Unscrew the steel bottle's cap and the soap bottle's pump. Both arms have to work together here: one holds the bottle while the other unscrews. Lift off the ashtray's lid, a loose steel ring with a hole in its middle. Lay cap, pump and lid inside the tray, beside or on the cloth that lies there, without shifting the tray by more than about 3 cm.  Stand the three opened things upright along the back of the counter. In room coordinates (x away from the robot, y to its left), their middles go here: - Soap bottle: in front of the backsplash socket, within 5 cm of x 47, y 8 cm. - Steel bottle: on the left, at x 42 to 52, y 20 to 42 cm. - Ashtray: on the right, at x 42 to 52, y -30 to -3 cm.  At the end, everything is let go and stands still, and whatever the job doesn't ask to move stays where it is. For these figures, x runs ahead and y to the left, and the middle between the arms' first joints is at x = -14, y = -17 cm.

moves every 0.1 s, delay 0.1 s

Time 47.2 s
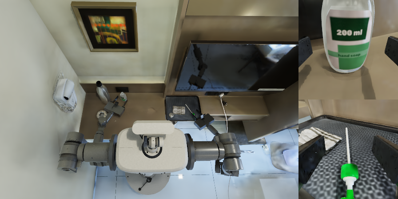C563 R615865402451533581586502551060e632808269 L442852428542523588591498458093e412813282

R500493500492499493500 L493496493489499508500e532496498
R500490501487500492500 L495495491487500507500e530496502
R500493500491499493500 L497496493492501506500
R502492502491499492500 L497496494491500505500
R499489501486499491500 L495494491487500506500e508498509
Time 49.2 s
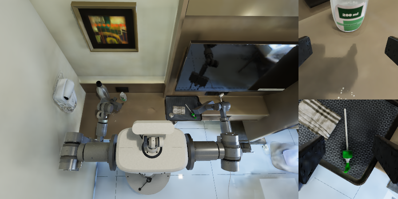C563 R614849404478590537586500551060e655798304 L434843414524582552591500458093e418811302

hold
L495501498498499501500e500500502
L481504491494494502500e503498505
L465507482489489504500e507497507
L454508473485485505500e509496510
L451505464483482505500e510495511
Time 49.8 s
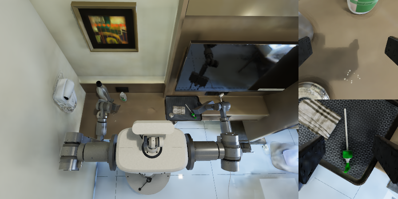C563 R614849404478590537586500551060e655798304 L424846407515589543595500469093e420810304

L456503459483481504500e511495511
L464501457484481503500e510495510
L475499464487485502500e508496508
L486499477492491501500e505497506
L495499492497497500500e502499503
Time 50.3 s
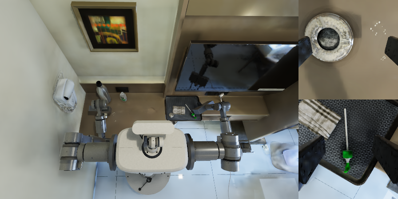C563 R614849404478590537586500551060e655798304 L405847387500598518600500499093e425808308

hold
hold
hold
hold
L500506502500500500460
L500512503500500500460
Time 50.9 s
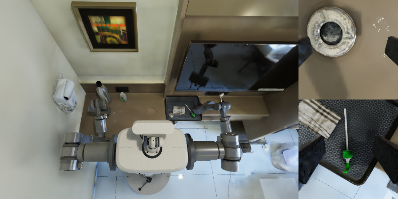C563 R614849404478590537586500551060e655798304 L404847386500598517600500501084e425808309

L500513502500500500480e482505493
L500513502e478506493
L499514502
L499514502
L500513502e485503495
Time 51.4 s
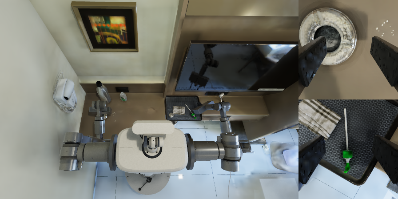C563 R614849404478590537586500551060e655798304 L405853388500598518600500501055e420809306

L500513503e482503496
L499514502
L500513502
L500512502
L499511502e485502497
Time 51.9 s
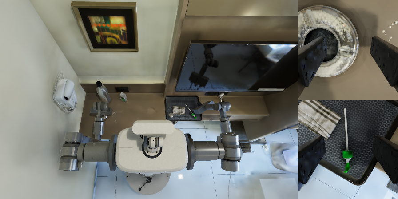C563 R614849404478590537586500551060e655798304 L405860389500598518600500501055e415810304

L500509501e483502498
L499504500500500500470
L500501500500500500470
L500500500500500500489
L499500500500500500493
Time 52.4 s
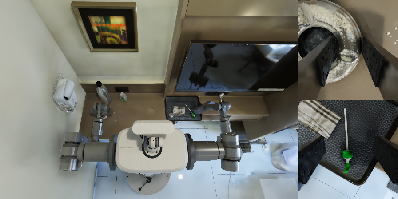C563 R614849404478590537586500551060e655798304 L404863390500598518600500502033e411811303

L500500500500500500493
L500500500500500500493
L500494500
L500488500
L500487500
L500486501
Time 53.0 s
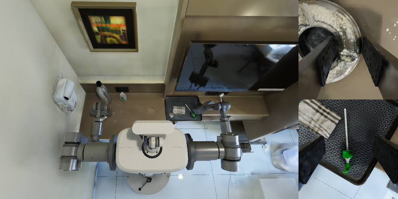C563 R614849404478590537586500551060e655798304 L404861388500599517600500502033e411811303

L500486501e492499507
L500486500e490499507
L499492500
hold
hold
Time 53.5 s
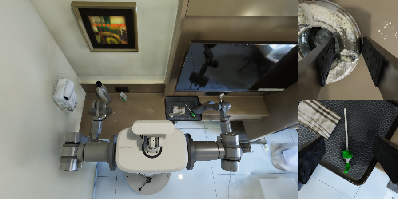C563 R614849404478590537586500551060e655798304 L404855389500599517600500502033e409810306

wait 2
L507501500499503500490e502500501
L526504499499511500490e505500501
L550507498499522500490e509500500
L571509493498532499490e513500502
L586509485498539499490e517500502
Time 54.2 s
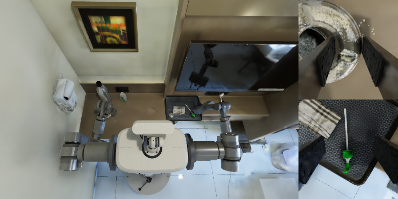C563 R614849404478590537586500551060e655798304 L419857389504599516597500477032e412810307

L594508477498543499490e520499502
L597506469499545499490e521499502
L595503461500545499490e522498501
L586501456501544499490e521498500
L574499456502540498490e520498499
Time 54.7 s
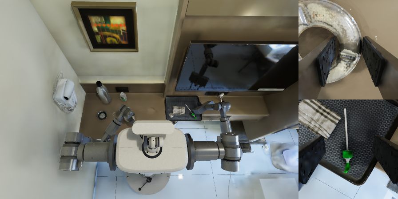C563 R614849404478590537586500551060e655798304 L470860374514599506548498412032e422810308

L560497460502533499490e517498499
L543497468502524499490e514498500
L524499481501515499490e508499499
L508500493500505500490e503499501
L502500499
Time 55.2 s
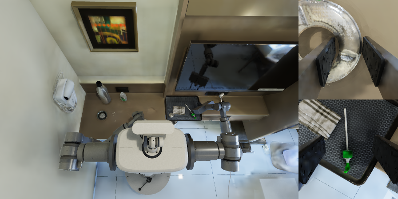C563 R614849404478590537586500551060e655798304 L495859358518598501502500400032e429809307

hold
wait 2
L500506500
L500511500
L499512500
L499509500
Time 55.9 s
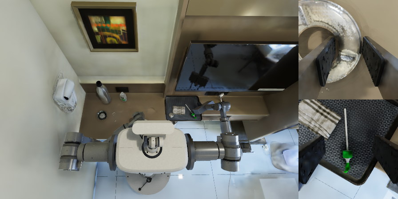C563 R614849404478590537586500551060e655798304 L495862358518598501502500400032e429809307

L500506499
L500503500500500500520e495500504
L500501500500500500520e496500505
L500500501500501500507
hold
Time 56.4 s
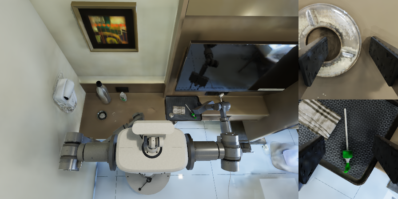C563 R614849404478590537586500551060e655798304 L495864358518598500502500400052e427809307

hold
hold
L500494500
L500488500
L500487500
L500486500
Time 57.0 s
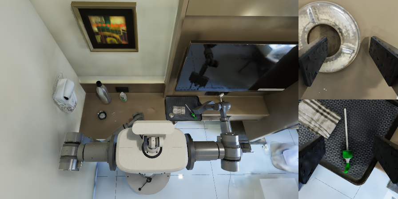C563 R614849404478590537586500551060e655798304 L494862358517599500502500400052e427809308

L500486500
L500486500
L501486500
L501492500
L501498500
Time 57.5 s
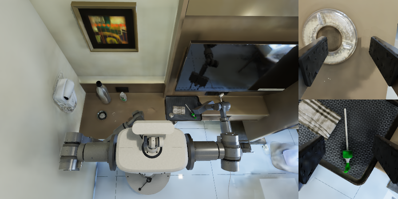C563 R614849404478590537586500551060e655798304 L494855358517599500501500400052e429808310

Le496500504
Le496500504
hold
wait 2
L479505507501500504500e490501503
L426514525502501513500e467503508
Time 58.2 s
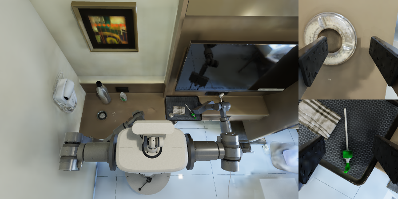C563 R614849404478590537586500551060e655798304 L494855358516599500501500400052e427808311

L365517540502501522500e441503514
L325505545501499528500e424498517
L396497526500499517500e455497511
L402486520500498515500e457493510
L374475520499499519500e444489510
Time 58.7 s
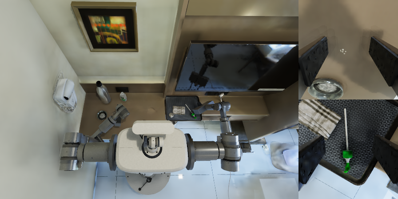C563 R614849404478590537586500551060e655798304 L430857374481598501500501400052e402808317

L402477513499497515500e457490508
L465490504500498505500e484495504
L494498501
hold
hold
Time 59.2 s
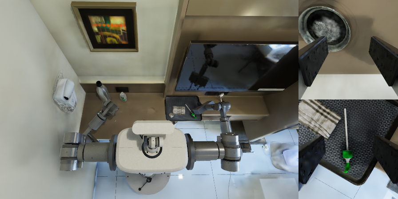C563 R614849404478590537586500551060e654799304 L400850377466594499503500400052e388805319

hold
R492503500499501501500e496502502
R469511498496501503500e485506510
R438518495491500506500e471511521
R411521491487500508500e457513532
R392518486485499507500e446511539
R379513479484497505500e436507544
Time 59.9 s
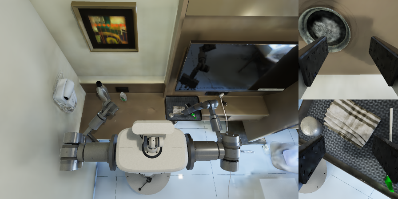C563 R585858399471593522586516548060e640802314 L400850377466594499502500400052e388805319

R376505474485496501500e428500547
R382497468487495496500e424492546
R395490466490494492500e424484543
R412487467494495488500e426478538
R430485472499496486500e432474531
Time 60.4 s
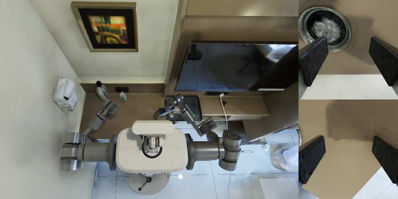C563 R525859381477597496585522548060e602800336 L400850377466594499502500400052e388805319

R447484478502497486500e440473524
R463485484504498487500e450475517
R475488490505498490500e463480511
R486492495503499495500e479488505
R495496498e492496502
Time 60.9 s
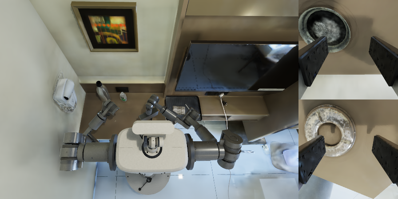C563 R502852371499600500586501552060e575788346 L400850377466594499502500400052e388805319

hold
hold
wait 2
R500506500500500500494 L498505500500500500478
R500512500500500500494 L496511500500500500478
R501513499 L495513499500500500494
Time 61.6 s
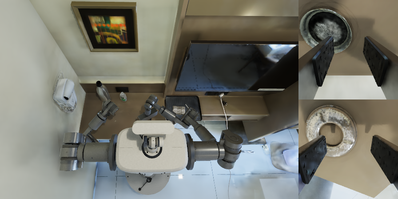C563 R502853371500600500586500551056e574788346 L400851378466594500502501400034e387805319

R500513498 L495513499
R500513498e497507489 L495513499
R501509499e496506490 L497509499
R500509499 L497509499
R499512500 L496511500
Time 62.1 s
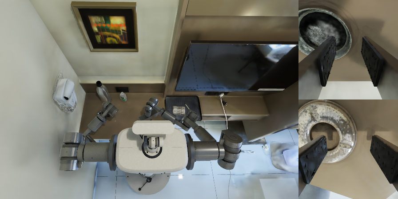C563 R503860371500600500586500551055e574791342 L398858378466594500502501400031e385805316

R500514500 L495513500
R500512499 L495511500
R500508499 L497507499
R500505500 L498505499
R500505500e496503493 L498505500
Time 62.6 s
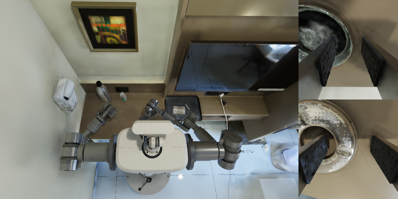C563 R503865372500600500586500551055e574792341 L396863377466594500502501400031e384806314

R500505500e496503492 L498505500
R499503499500500500471 L499502500500500500469
R499500500500500500471 L499500500500500500469
R500500500500500500489 L500500500500500500489
R500500500500500500494 L500501499499501500494
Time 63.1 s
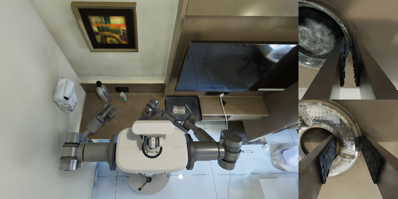C563 R503867372500600500586500551033e573793339 L396864378466594500502501400007e383806313

R500500500500500500494 L500500500499501500494
R500500500500500500494 L500500500500500500494
R500494500500500500504 L500494499
R500488500 L500488500
R500486500 L500487500
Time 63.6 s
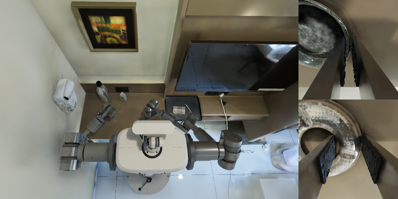C563 R503866371500600500586500551033e573792339 L395863377466594499502500400006e383806314

R500487500 L500486500
R500486500 L500486501
R500486500 L500486501
R500486500 L500486500
R500486500 L499486500
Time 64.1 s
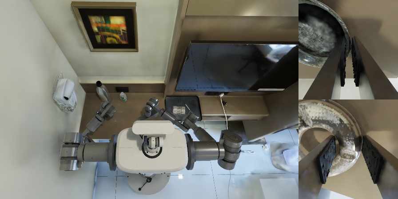C563 R503858371500600500586500551033e573791341 L395856377466594499502500400006e383805316

R500492501 L499492501
L500498501e505501500
Le505502499
hold
hold
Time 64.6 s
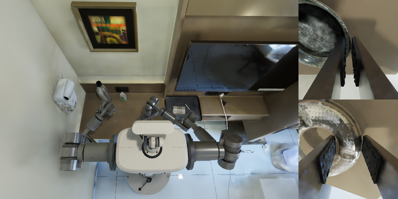C563 R503856371500600500586500551033e574791342 L395853377466594499502500400006e384805317

hold
R508500508500502500500e505502500
R530499530500509502500e518506500
R558499553501517503500e534511500
R580500561502521502500e542512499
R583501553502520500500e539510497
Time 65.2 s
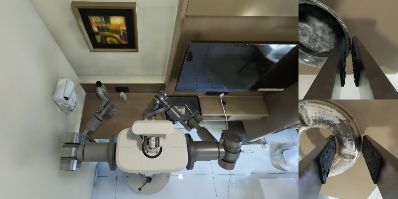C563 R519854388497600502593502536033e581793342 L395853377466594499502500400006e384805317

R560501533501514500500e526506498
R525501512501505500500e511502499
R505500502
hold
hold
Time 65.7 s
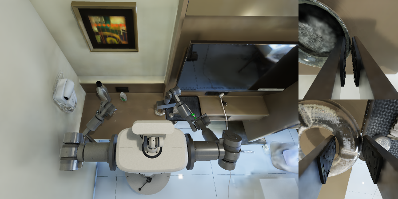C563 R540854400497600505598502520032e592796341 L395853377466594499502500400006e384805317

hold
R501500502500502500500e499500499
R507501507500506501500e498502496
R517502514501511503500e498505491
R527505517501516503500e498507487
R538510516501520502500e497508484
R549515512500522501500e497509482
